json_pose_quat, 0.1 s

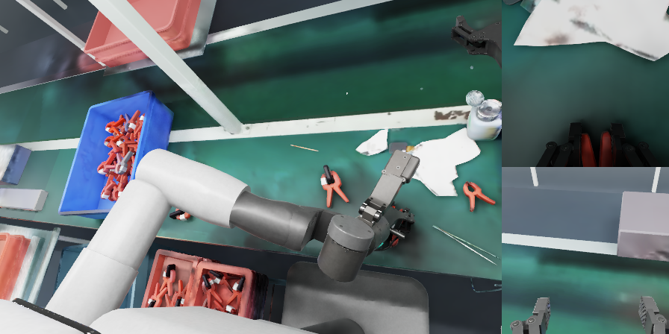R 568 -306 253, 95 18 -27, 18 -98 -1, 72. L 324 -171 16, 45 -23 -86, -45 -89 0, 24. Camera 154 -202 710, 31 47 -83, 16 -88 -44
{"right": {"position": [0.568, -0.306, 0.253], "rotation": [0.058, -0.793, -0.069, -0.603], "gripper": 0.072}, "left": {"position": [0.324, -0.171, 0.016], "rotation": [0.061, 0.939, -0.225, 0.253], "gripper": 0.024}}

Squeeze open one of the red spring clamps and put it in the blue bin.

{"right": {"position": [0.568, -0.305, 0.253]}, "left": {"position": [0.325, -0.171, 0.023], "rotation": [0.061, 0.939, -0.224, 0.253], "gripper": 0.000}}
